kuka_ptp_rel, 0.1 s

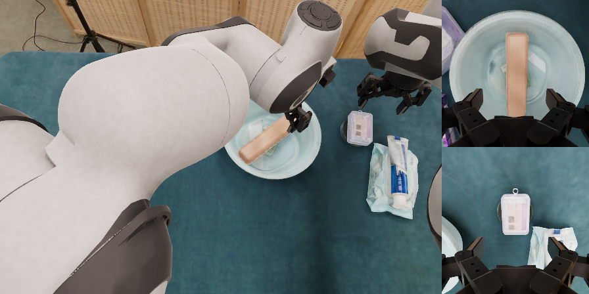R joints -5 17 -10 -117 2 126 -53, 538 -396 152, -14 2 -99, -14 -99 0, 85. L joints -37 24 -2 -107 2 131 -36, 502 -143 154, 1 1 -100, -75 -66 -1, 85. Camera 130 -8 848, 38 0 -93, 4 -100 2

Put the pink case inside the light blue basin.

L: GRIP(85.0)
